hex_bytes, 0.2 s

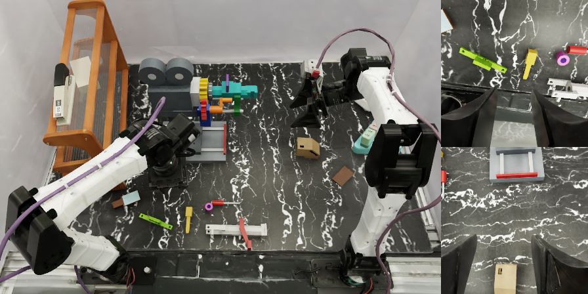R 174 732 551, -91 42 6, 8 4 100, 63. L -155 779 357, -7 96 26, 99 4 14, 37. Camera 921, -3 85 52, 100 4 0

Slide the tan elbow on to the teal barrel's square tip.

6FC8027C17E17D17FD4697A28538ED7C6792871942
